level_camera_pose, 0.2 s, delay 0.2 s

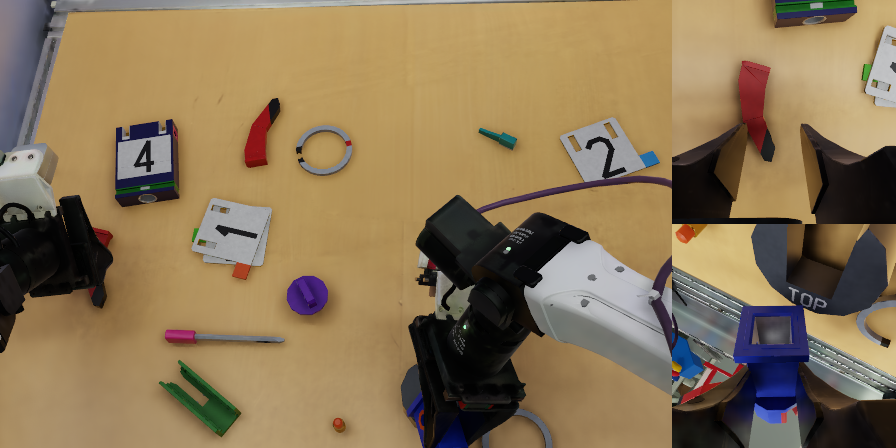R 27 772 141, -41 85 -33, 89 45 7, 31. L -375 789 355, 11 72 69, 99 -15 0, 46. Camera 854, -9 90 43, 99 10 0
R507693285459585467589545507031 L406697339511572569599485500046

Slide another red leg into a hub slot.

R520695271497593463576526559016 L403699339502567574600501496048
